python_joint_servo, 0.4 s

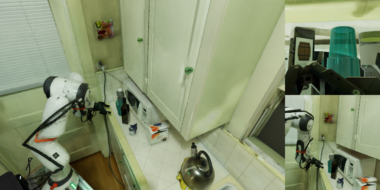R joints 2 28 36 -126 -99 111 143, 571 208 79, 72 -49 -50, 56 83 0, 88. Camera -77 -654 1006, 64 49 -59, 61 -79 1
arm.servo_j([0.044, 0.490, 0.629, -2.199, -1.730, 1.937, 2.496])
arm.gripper.move(0.088)

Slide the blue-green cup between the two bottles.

arm.servo_j([0.087, 0.377, 0.687, -2.241, -1.598, 1.877, 2.469])
arm.gripper.move(0.089)
